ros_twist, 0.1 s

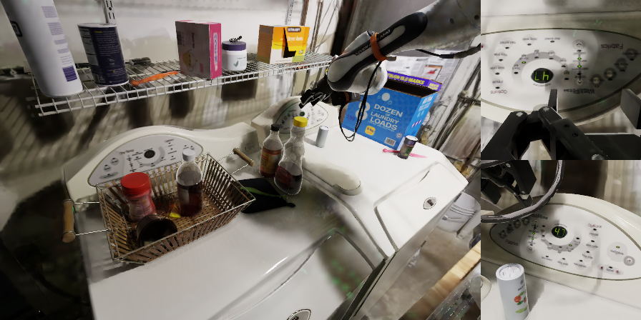R 761 -64 176, 60 1 -80, -3 100 -1, 68. Camera 101 666 501, 71 -45 -55, -51 -86 5

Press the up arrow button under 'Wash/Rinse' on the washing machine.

twist: {linear: {x: -0.001, y: -0.004, z: 0.001}, angular: {x: -0.02, y: -0.01, z: 0.02}}
gripper: {position: 0.089}
